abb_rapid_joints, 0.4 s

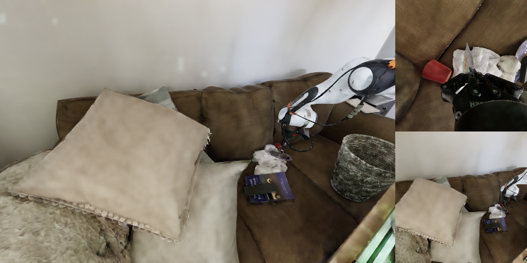R joints -21 71 -4 -81 17 144 -69, 574 -254 233, -8 15 -99, -50 85 17, 6. Camera 149 672 944, 69 -45 -57, -51 -86 6
MoveAbsJ [-21.2,70.7,-4.3,-80.5,17.5,143.5,-68.6], vmax, fine, tool0;
g_MoveTo 6.1;

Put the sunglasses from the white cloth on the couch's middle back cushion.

MoveAbsJ [-21.3,72.4,-4.4,-78.2,17.4,143.1,-68.4], vmax, fine, tool0;
g_MoveTo 0.4;
